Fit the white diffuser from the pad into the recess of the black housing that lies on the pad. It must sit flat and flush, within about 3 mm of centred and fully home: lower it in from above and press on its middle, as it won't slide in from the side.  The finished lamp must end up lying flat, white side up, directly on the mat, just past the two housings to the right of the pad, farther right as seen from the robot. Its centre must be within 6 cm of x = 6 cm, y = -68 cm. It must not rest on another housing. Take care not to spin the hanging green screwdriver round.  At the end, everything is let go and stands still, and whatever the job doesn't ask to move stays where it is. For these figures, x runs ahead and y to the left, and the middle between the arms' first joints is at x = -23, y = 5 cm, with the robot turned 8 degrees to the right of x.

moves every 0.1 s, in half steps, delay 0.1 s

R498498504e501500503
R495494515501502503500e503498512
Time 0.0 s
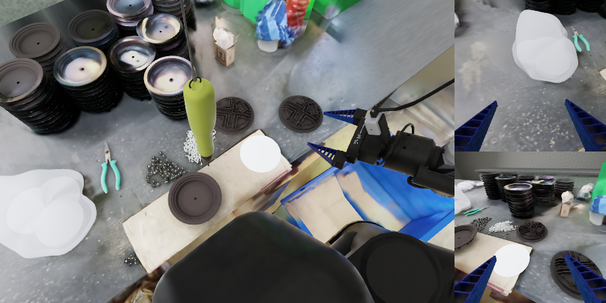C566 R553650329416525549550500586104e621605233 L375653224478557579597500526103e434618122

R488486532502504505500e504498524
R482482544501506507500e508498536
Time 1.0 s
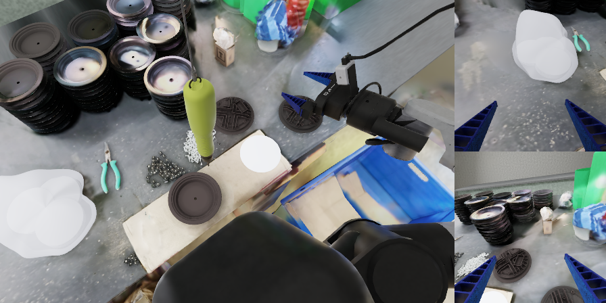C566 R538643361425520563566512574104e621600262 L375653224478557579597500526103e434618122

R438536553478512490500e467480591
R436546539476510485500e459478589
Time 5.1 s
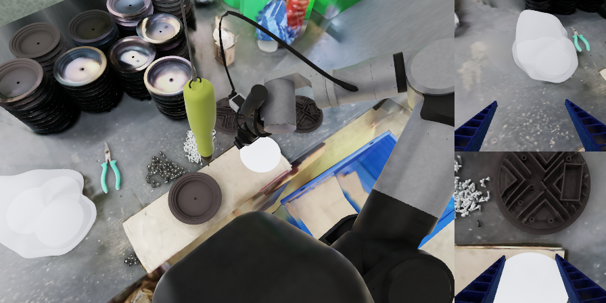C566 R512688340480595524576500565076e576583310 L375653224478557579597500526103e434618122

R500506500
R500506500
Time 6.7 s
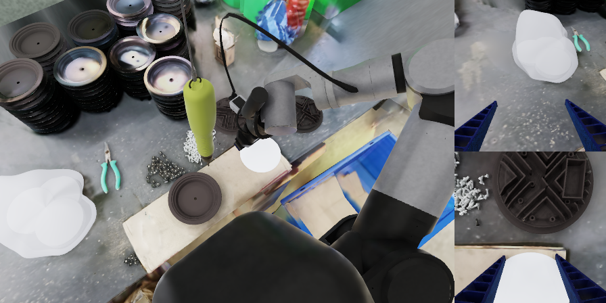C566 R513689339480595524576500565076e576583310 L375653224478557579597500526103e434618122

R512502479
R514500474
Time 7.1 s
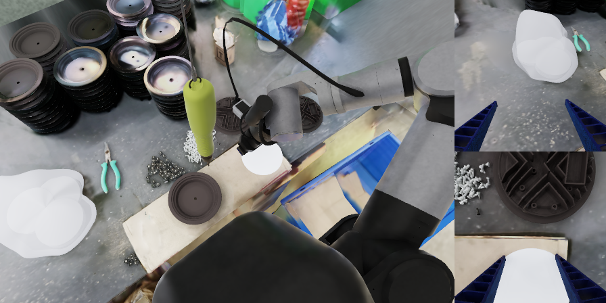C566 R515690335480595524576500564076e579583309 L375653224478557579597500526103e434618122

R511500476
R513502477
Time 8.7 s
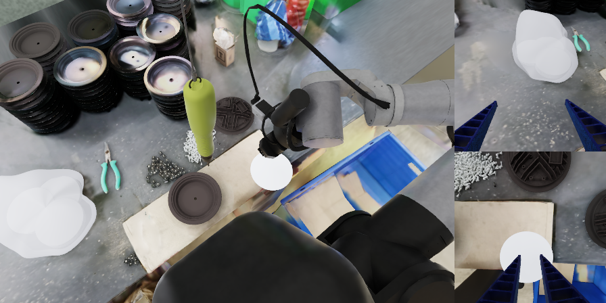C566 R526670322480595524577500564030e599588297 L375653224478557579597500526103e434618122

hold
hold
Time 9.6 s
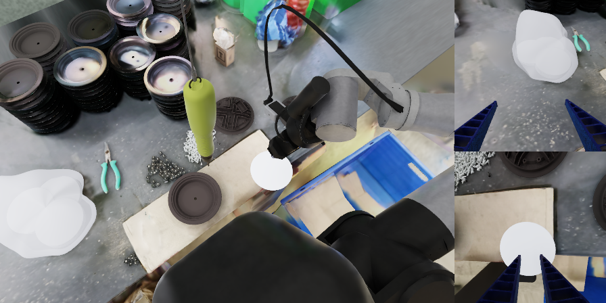C566 R532674319473596512581516557030e608596291 L375653224478557579597500526103e434618122

R532530468469522530500e551566431
R527530464469524534500e547570421
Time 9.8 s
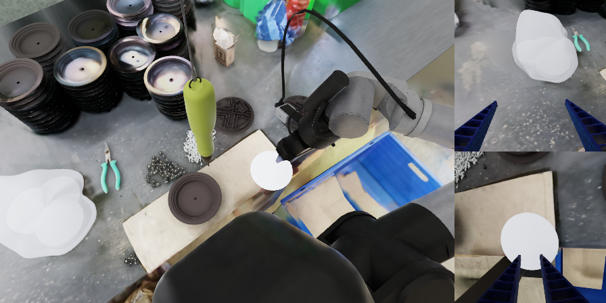C566 R535677316464593503582530549030e613602284 L375653224478557579597500526103e434618122

R523528464471526539500e539572410
R518522466474528543500e530574401
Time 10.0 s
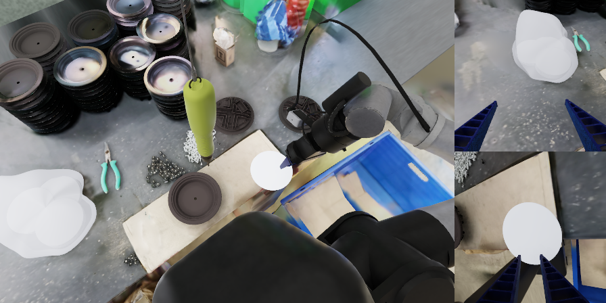C566 R537679312452588497580545538030e618610275 L375653224478557579597500526103e434618122

R514518469477532546500e520574395
R511514472480534548500e507572389
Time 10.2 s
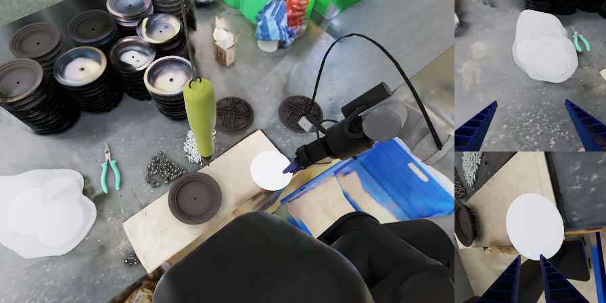C566 R539681308438578495575561526030e621618265 L375653224478557579597500526103e434618122

R510512478486536549500e494568387
R509508484491538549500e484564387
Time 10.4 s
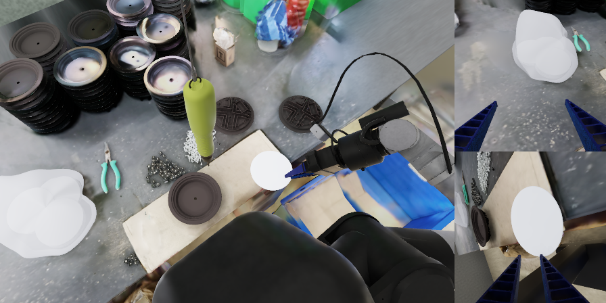C566 R540682305424565499564575514030e621625253 L375653224478557579597500526103e434618122

R511506490494540546500e472556393
R514506493498540543500e463550399
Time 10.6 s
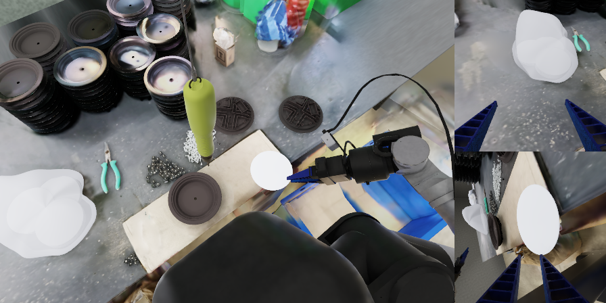C566 R540682304414550508551586504030e619632241 L375653224478557579597500526103e434618122

R517506497498540539500e457544408
R520506500500540533500e453538419
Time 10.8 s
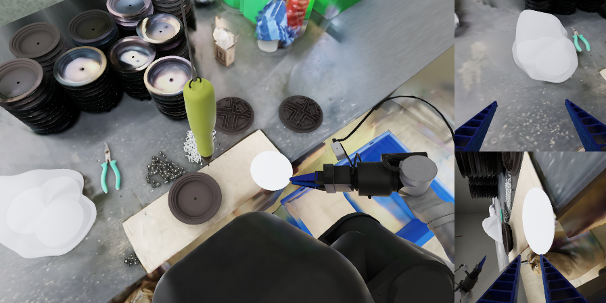C566 R542682303409537521537593498030e615637231 L375653224478557579597500526103e434618122

R520506500503536528500e452530427
R518508499503532523500e456524442
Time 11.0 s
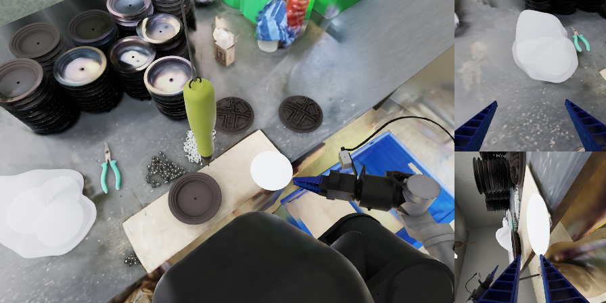C566 R544682304410526534525597495030e610640223 L375653224478557579597500526103e434618122

R515506500502526519500e463518457
R513508500500520513500e472512470
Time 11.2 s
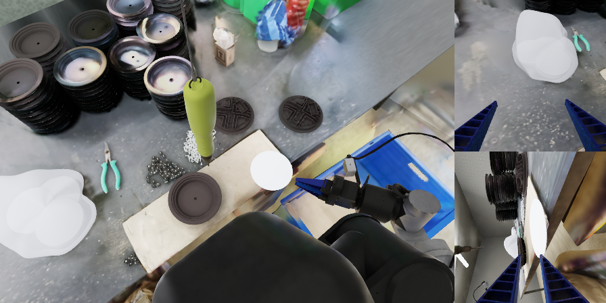C566 R546683304412518544517598494030e606643217 L375653224478557579597500526103e434618122

R509506500499512506500e482506481
R503504499e493502492
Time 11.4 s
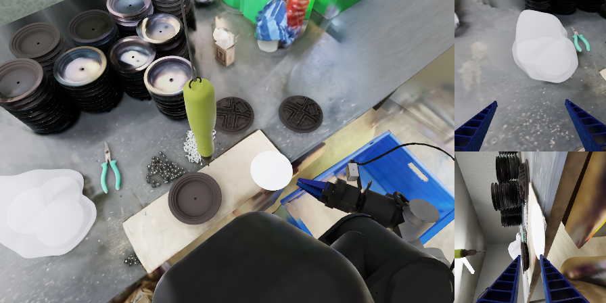C566 R547683304414514549513599494030e603644215 L375653224478557579597500526103e434618122

hold
hold
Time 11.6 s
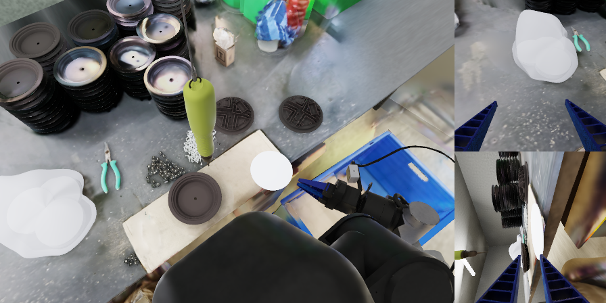C566 R547683303415514550512599493030e602644214 L375653224478557579597500526103e434618122

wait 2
R497512501504500506490
R492522503506500511490
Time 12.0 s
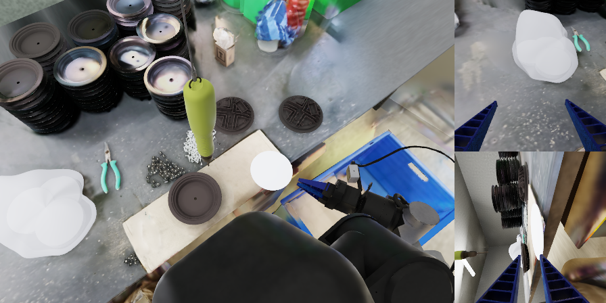C566 R547684303415513550512599494028e602645214 L375653224478557579597500526103e434618122

R491522505506500511494
R489518506506500511500
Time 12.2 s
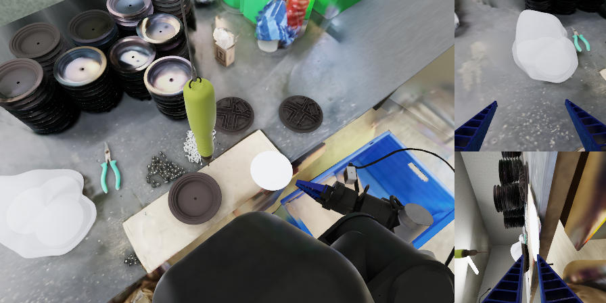C566 R546686304414509551508600496021e600648215 L375653224478557579597500526103e434618122

R485518509505500513500e500522524
R482514510504500511500e506514525
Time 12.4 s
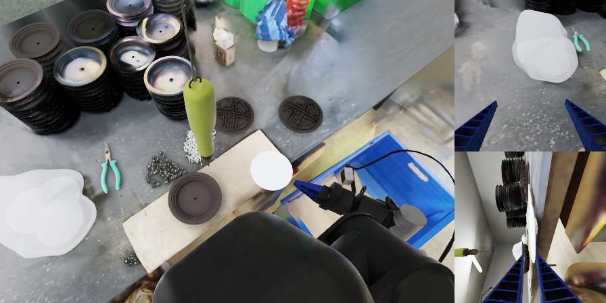C566 R545688305414504551504600498020e600651217 L375653224478557579597500526103e434618122

R482512510
R482506511
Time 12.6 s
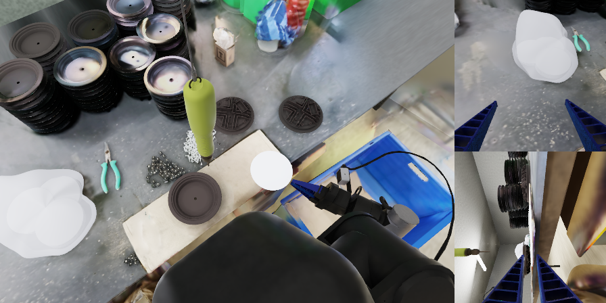C566 R544689305414501551501600499020e600652219 L375653224478557579597500526103e434618122

R480502511
R487498505502498501480
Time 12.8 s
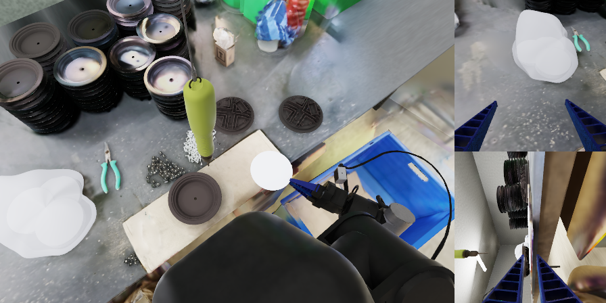C566 R542690307414501551501600499020e600653220 L375653224478557579597500526103e434618122

R495498502502498501480
R498500499502500501492
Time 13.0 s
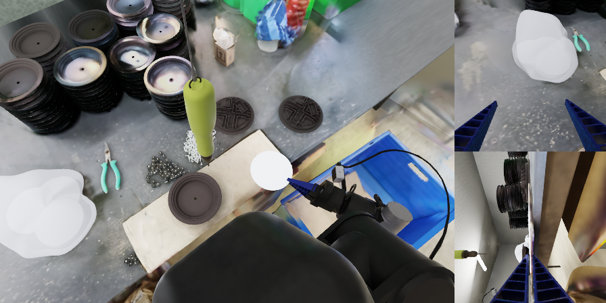C566 R541689307414501551500600500005e599653220 L375653224478557579597500526103e434618122

hold
Re508494506
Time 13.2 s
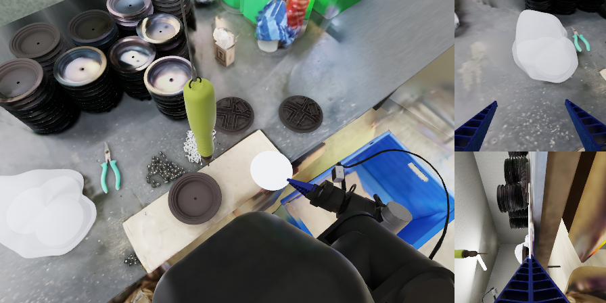C566 R541689307414500551500600500001e600653220 L375653224478557579597500526103e434618122

Re508494506
R500492500
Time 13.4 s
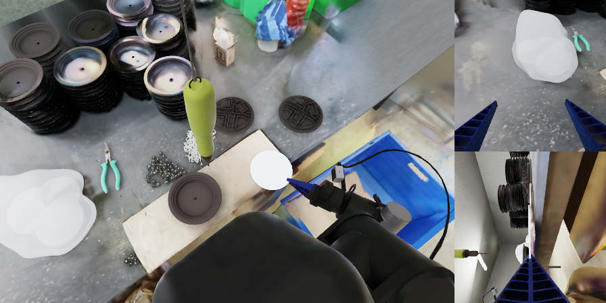C566 R541689307414500551500600501001e600653220 L375653224478557579597500526103e434618122

R500480500
R489458499498488495499
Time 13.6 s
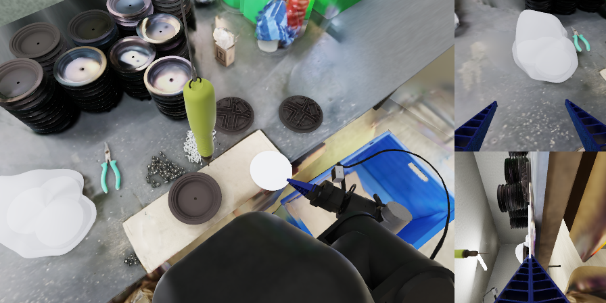C566 R541688307414500551500600500002e601652220 L375653224478557579597500526103e434618122

R478442499494476489499
R456430491497468488499
